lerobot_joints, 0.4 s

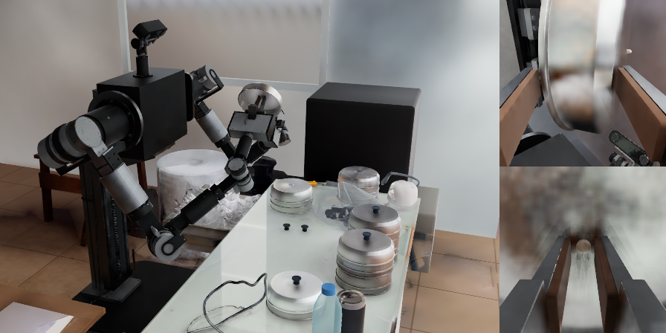R joints -59 98 48 -93 124 35 -85, 406 90 393, 0 83 56, 100 0 0, 13. L joints 58 78 101 103 49 56 -29, 404 132 328, -1 -82 57, 0 57 82, 43. Camera 1021 -1742 852, -32 88 -34, 94 34 0
{"right_j1.pos": -59.5, "right_j2.pos": 97.6, "right_j3.pos": 48.0, "right_j4.pos": -93.2, "right_j5.pos": 123.9, "right_j6.pos": 34.7, "right_j7.pos": -84.8, "right_grip.pos": 18, "left_j1.pos": 58.3, "left_j2.pos": 78.1, "left_j3.pos": 100.9, "left_j4.pos": 102.7, "left_j5.pos": 49.3, "left_j6.pos": 56.0, "left_j7.pos": -29.2, "left_grip.pos": 58}

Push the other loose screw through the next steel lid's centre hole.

{"right_j1.pos": -59.7, "right_j2.pos": 97.2, "right_j3.pos": 48.0, "right_j4.pos": -93.6, "right_j5.pos": 124.0, "right_j6.pos": 34.8, "right_j7.pos": -84.7, "right_grip.pos": 16, "left_j1.pos": 58.3, "left_j2.pos": 78.1, "left_j3.pos": 101.0, "left_j4.pos": 102.7, "left_j5.pos": 49.3, "left_j6.pos": 56.0, "left_j7.pos": -29.2, "left_grip.pos": 0}
